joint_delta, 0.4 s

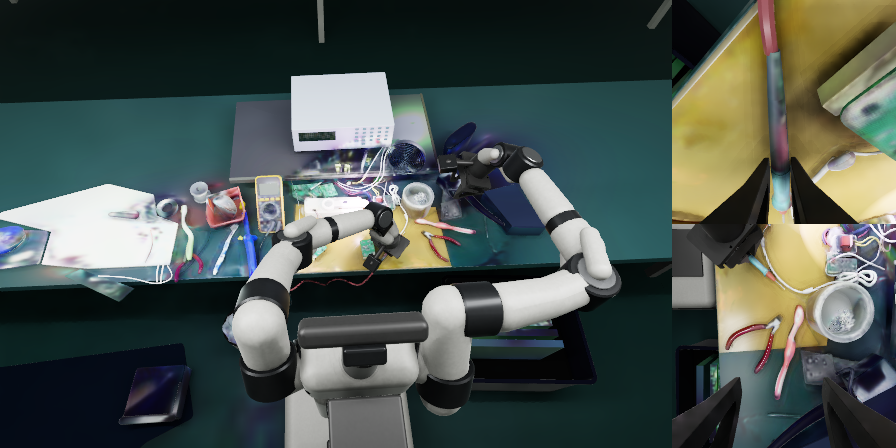R joints -56 75 -44 -98 15 8 -78, 468 -309 271, 6 34 -94, 100 -1 6, 52. L joints -55 -11 -80 -55 -89 -49 -29, 420 -154 21, 19 -16 -97, 67 74 1, 13. Camera -154 45 1169, 50 -2 -86, -5 -100 0

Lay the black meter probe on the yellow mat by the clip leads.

R500500500500500500500501 L501496502504495505510515
